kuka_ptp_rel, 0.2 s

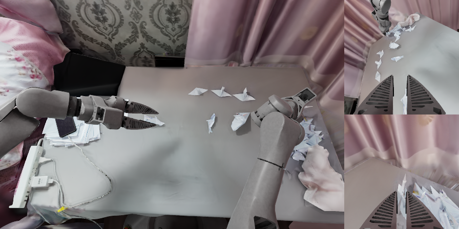R joints -28 16 22 -94 10 -47 -55, 610 -489 62, 38 -66 -65, -86 -50 0, 21. L joints 20 59 38 -97 -12 -12 -60, 526 77 149, 18 -77 -62, -84 20 -50, 34. Camera 236 -21 716, 48 5 -88, 3 -100 -4

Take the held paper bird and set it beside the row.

R: PTP_REL {A1 0.09, A2 -0.04, A3 0.05, A4 0.15, A5 -0.03, A6 0.05, A7 0.05}
R: GRIP(20.5)
L: GRIP(36.3)
